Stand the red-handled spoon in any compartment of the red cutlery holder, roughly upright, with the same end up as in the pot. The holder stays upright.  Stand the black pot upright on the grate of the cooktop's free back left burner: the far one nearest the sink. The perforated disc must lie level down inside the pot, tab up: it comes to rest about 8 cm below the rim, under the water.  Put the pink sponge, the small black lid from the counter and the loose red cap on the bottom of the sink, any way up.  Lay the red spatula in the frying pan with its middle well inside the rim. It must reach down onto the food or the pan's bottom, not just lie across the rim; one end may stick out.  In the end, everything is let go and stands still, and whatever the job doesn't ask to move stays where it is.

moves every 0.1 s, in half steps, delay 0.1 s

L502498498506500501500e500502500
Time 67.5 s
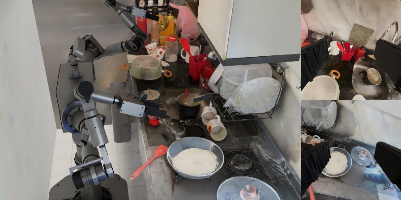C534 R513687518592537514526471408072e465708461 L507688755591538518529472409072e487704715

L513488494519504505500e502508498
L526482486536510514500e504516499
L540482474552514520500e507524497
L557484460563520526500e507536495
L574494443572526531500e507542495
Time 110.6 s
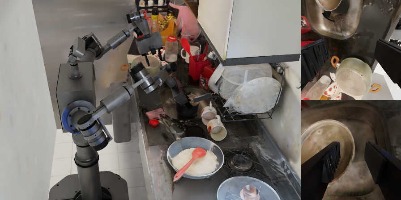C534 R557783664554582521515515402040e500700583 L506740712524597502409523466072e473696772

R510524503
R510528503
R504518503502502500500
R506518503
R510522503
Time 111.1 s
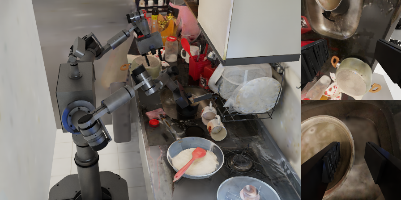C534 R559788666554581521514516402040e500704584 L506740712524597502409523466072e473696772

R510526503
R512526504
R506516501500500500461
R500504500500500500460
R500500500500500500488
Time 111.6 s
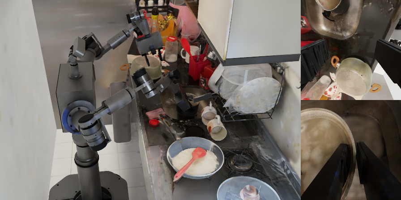C534 R561793666554581521515516402009e501707585 L506740712524597502409523466072e473696772

R500500500500500500492
R500500500500500500492
R500500500500500500492
R494480499
R488462498
R480434499
R474412496
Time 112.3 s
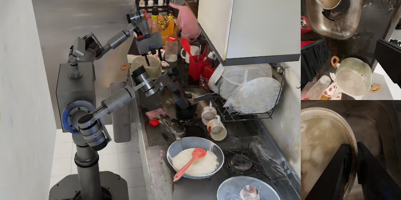C534 R558786665554582520515514402009e500702584 L506740712524597502409523466072e473696772

R470402495e491446478
R468400495e487448478
R463404480502504500492
R457410463500508500492
R455420451500512498492
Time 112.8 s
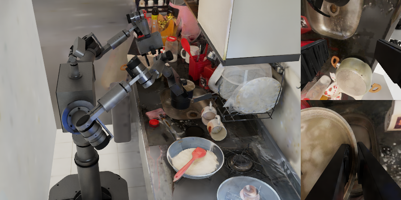C534 R548761660555582518512514402009e496686576 L506740712524597502409523466072e473696772

R453430440502514498492
R451432436500512500492
R451434436500514500492
R453432436502514498492
R451432436500514498492
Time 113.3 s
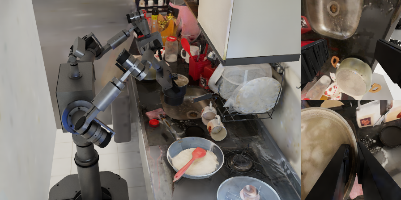C534 R534743642557582510498514401009e489670564 L506740712524597502409523466072e473696772

R451432436500514498492
R451434438502514498492
R451434436502514500492
R451434436500514500492
R453438440500514498492
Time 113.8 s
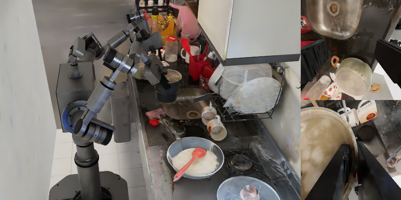C534 R521726623558582501483513402009e480660552 L506740712524597502409523466072e473696772

R456442445502512498492
R468456459502508500492
R478468472500506500492
R488484486
R498496498
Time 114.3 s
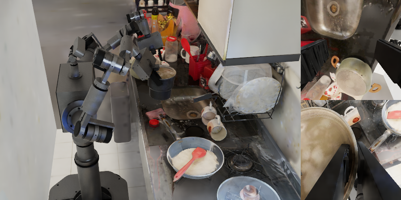C534 R513716613558581497476514404009e474655545 L506740712524597502409523466072e473696772

hold
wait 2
R507496493e502500490
R525484469503502496492e507500469
R546470438503506494492e511502439
R563460406503508494492e515506415
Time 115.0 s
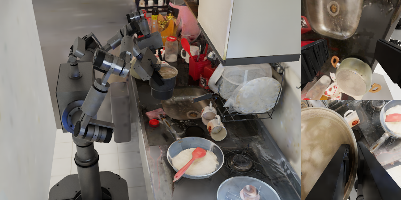C534 R518712607560580497475515404009e475656536 L506740712524597502409523466072e473696772

R573460380503508494492e516514393
R576468358503510494492e515526377
R573480343503512496492e512540370
R564496336502510498492e508554368
R553512336502510500492e504566371
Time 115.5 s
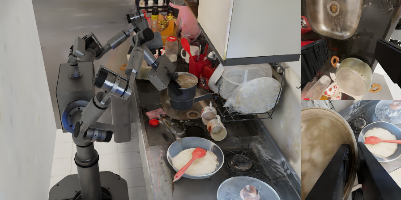C534 R538705567563577492467517407009e478664507 L506740712524597502409523466072e473696772

R540530342502510502492e498574382
R528542359503508505492e494578396
R519548379503508507492e493578414
R511548405501506506492e492568434
R506538434e491552452
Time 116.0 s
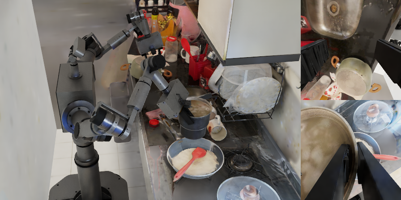C534 R545716531559580488460516410009e477681481 L506740712524597502409523466072e473696772

R502524464502502502492e494532473
R500510488e500512490
hold
hold
hold
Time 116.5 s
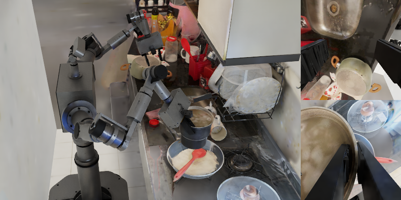C534 R545719527558581488459516410009e477686477 L506740712524597502409523466072e473696772

hold
R508498503e502498502
R529494509502502500492e508488513
R556494517504504501492e518480527
R582498523504504503492e530474541
R602506524502506502492e540472553
R616518522500506502492e549478562
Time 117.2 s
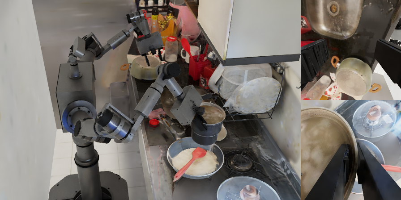C534 R563718532557581489456519412009e483683485 L506740712524597502409523466072e473696772

R623530519500506502492e556488567
R621542513500508500492e559500566
R610552509498506500492e555510561
R593554502496506499492e550514554
R569546498496506499492e538516542
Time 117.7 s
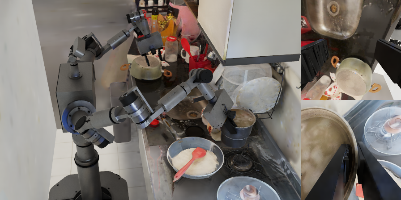C534 R595728535558580486452519415009e496681500 L506740712524597502409523466072e473696772

R539530498e524512526
R512512500e509504509
hold
hold
hold
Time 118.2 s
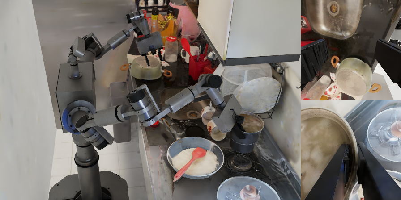C534 R599732535557580484450518415009e500683504 L506740712524597502409523466072e473696772

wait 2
R502512500
R502524500498500502492
R500528498
R500518500
R500518500498500500492
R502524498
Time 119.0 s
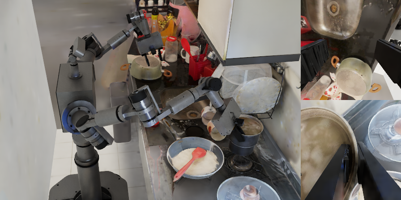C534 R600737535557580483450517415009e501684504 L506740712524597502409523466072e473696772

R500528498498500502492
R500528500
R500516500
R500518498498500500492
R502526498
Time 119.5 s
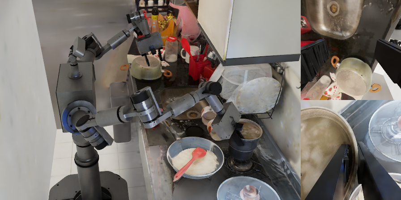C534 R600743535557580482451516414009e502686504 L506740712524597502409523466072e473696772

R500518500
R500514500
R502518500
R500512498498500500522
R498504498498500500522
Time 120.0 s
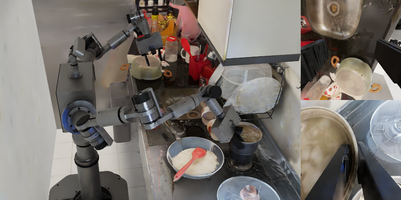C534 R601747536558580482451516414024e502687504 L506740712524597502409523466072e473696772

R500502500500500500506
hold
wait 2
R488484502
R475466506
R459446514
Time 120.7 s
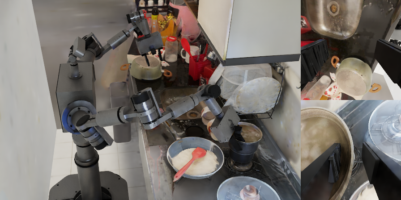C534 R598744536557580481451515414030e500685503 L506740712524597502409523466072e473696772

R447432518
R434426522
R426428523
R423430525
R423432525
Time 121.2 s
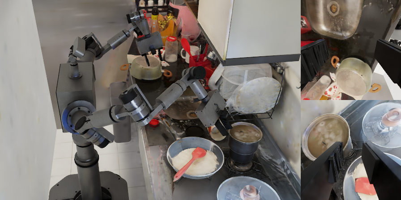C534 R579726541557580481450515415030e494679500 L506740712524597502409523466072e473696772

R428436523
R432442522
R447456516
R464468513
R483484507
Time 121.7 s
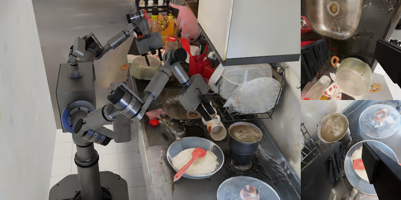C534 R563713545557580481450516415030e488674499 L506740712524597502409523466072e473696772

R498496502
hold
hold
L502504488500500502500e505498491
L501518454499506508500e515494468
L501534411497512518500e528490437
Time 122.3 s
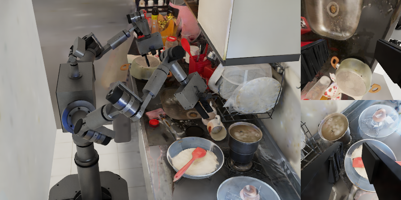C534 R563712546558579481450516415030e488673500 L506742707522598501408521467072e475696767

L500550379497514522500e536488408
L496564356496514524500e536488384
L494576341497514522500e531492365
L497584338499510518500e520498353
L496590342498508512500e509504350
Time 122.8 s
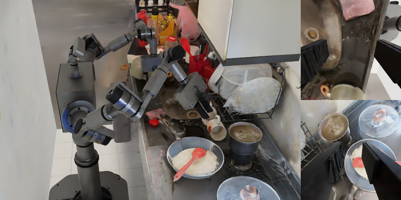C534 R563712546558579481450516415030e488673500 L506760667501600495402499479072e482694739

L498590354497508506500e495512360
L499582372498506500500e488516371
L502570395499504496500e480518392
L504552424499504494500e482516420
L501530456e487512451
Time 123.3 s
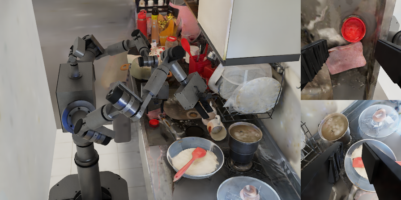C534 R563712546558579481450516415030e488673500 L506780635501600492401499484072e481697709

L500510486e495504481
hold
hold
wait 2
L501512496
L501522494
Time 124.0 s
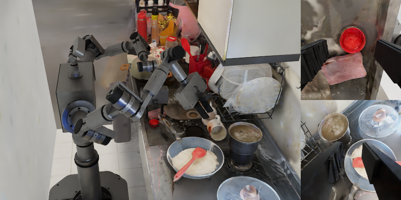C534 R563712546558579481450516415030e488673500 L506781632501600492401500484072e479699704

L501518496
L503518496500502500500
L501522496
L500524498
L501522496
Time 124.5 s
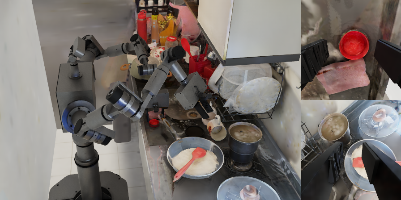C534 R563712546558579481450516415030e488673500 L507787631501600491401500485072e480701703

L501520496
L500520498
L500512500500500500471
L498504500502500500471
L500500500500500500490
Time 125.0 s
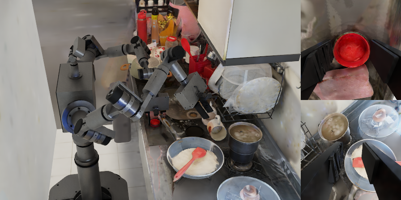C534 R563712546558579481450516415030e488673500 L507791630501600492401500485054e480703702

L500500500500500500490
L500502500500500500490
L500482502
L501462504500498500490
L513446520500488500490
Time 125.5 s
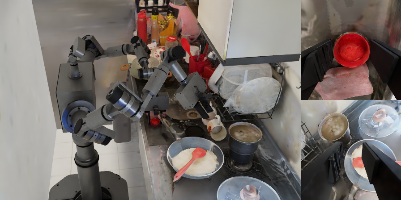C534 R563712546558579481450516415030e488673500 L507788631501600492401500485054e480701704

L520436540500478500490
L528436553500472500490
L531442561500468500490
L532444566498466498490
L532444566498466498490
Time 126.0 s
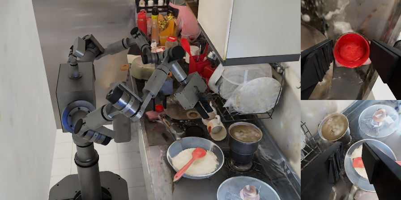C534 R563712546558579481450516415030e488673500 L514771646503600493409500458054e480692713

L531448561500470500490
L528452555500472500490
L520464540500478500490
L516474529500486500490
L508488513498494500490
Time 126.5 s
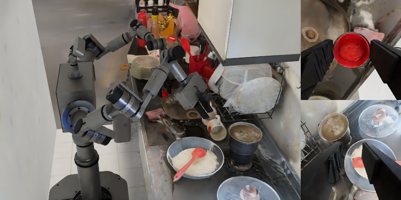C534 R563712546558579481450516415030e488673500 L520760659504600494421500439054e479687723

hold
hold
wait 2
L507512505500494498490e502502500
L527546522500476498490e505506507
L547586548500458500490e510514516
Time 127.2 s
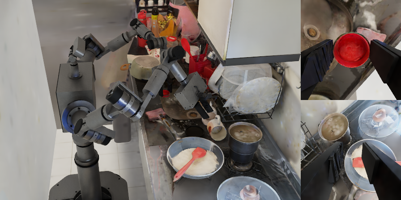C534 R563712546558579481450516415030e488673500 L523764661507600493427500432054e479687725

L557620574502444500490e515520523
L554640597502436500490e518524527
L539642613502436502490e517524533
L525628615502442502490e516524531
L511602599500452502490e510518526
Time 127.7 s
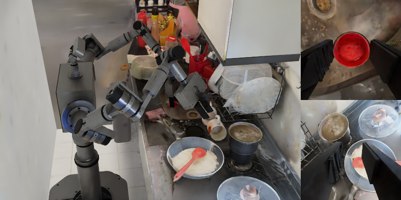C534 R563712546558579481450516415030e488673500 L536799686509600498477500403054e483692731

L500562563500472502490e506512515
L498522526502490500490e503506505
L499504506
hold
hold
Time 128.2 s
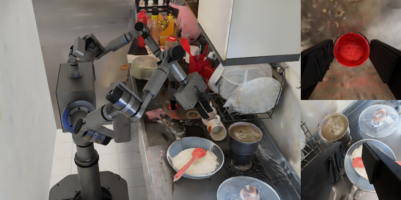C534 R563712546558579481450516415030e488673500 L536807695508600500490501401054e484695734

hold
L500512498
L503522496
L501526496
L501528496
L501528496500500502490
L500518498
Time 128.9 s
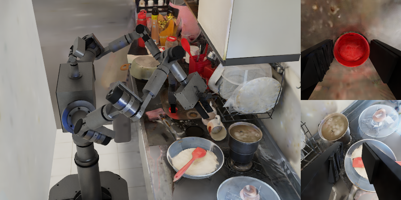C534 R563712546558579481450516415030e488673500 L537813693508600499490500401054e485698732

L500514498
L501518496
L500512498500500500519
L500504500500500500519
hold
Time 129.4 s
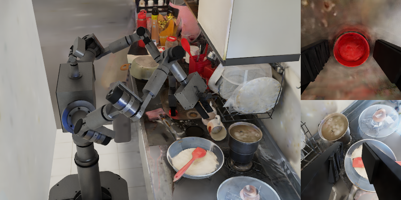C534 R563712546558579481450516415030e488673500 L536816692508600499489500401073e486700731

hold
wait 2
L500482500
L500464500
L500440500
L500422498
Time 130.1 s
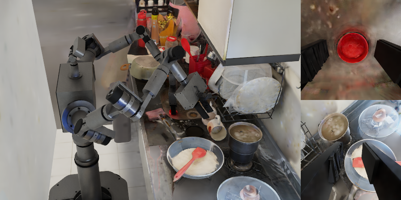C534 R563712546558579481450516415030e488673500 L536810693508600500490501401073e485696731

L493414483500492502500
L483412469500484502500
L473424453498476502500
L464436444497470504500
L462442442499470504500
